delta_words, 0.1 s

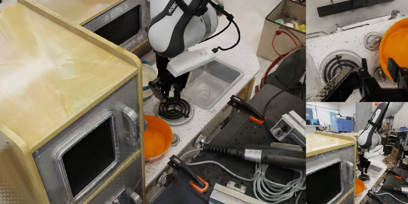R 55 789 777, 7 98 -20, -79 -7 -60, 39. Camera 991, 0 71 70, 100 0 0

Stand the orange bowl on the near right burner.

R left 16 down 18 away 2 tipnear 7 ccw 1 tipleft 6 close 1
